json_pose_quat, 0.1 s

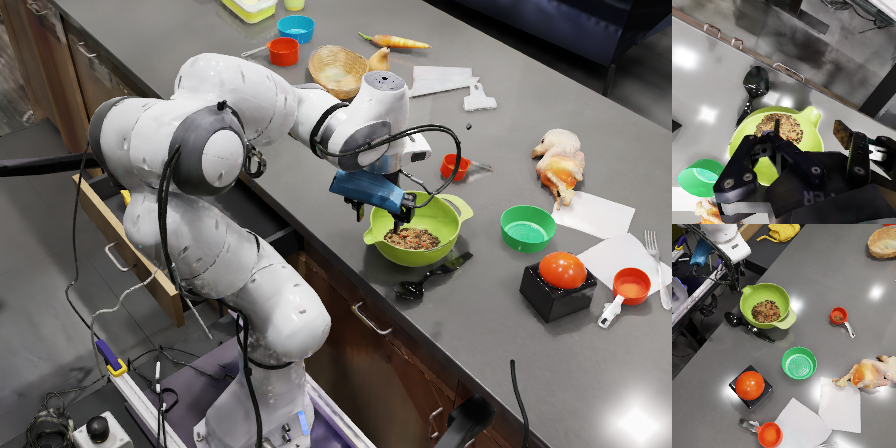R 344 110 134, 5 4 -100, -40 92 1, 76. Camera -421 -673 1138, 47 56 -68, 77 -64 0
{"arm": {"position": [0.344, 0.110, 0.134], "rotation": [0.027, -0.205, 0.978, 0.013], "gripper": 0.076}}

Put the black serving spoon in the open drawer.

{"arm": {"position": [0.343, 0.065, 0.131], "rotation": [0.020, -0.172, 0.985, 0.005], "gripper": 0.075}}
